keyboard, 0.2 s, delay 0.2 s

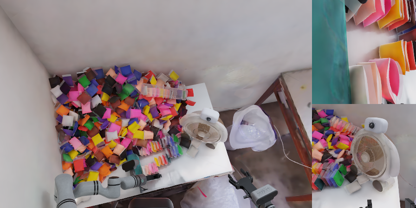R 398 1094 180, -32 56 76, 92 -1 39, 64. L 36 1282 203, 66 71 24, 71 -70 11, 0. Camera 1300, 1 89 45, 100 -1 0

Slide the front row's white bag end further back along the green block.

L> a5 w18
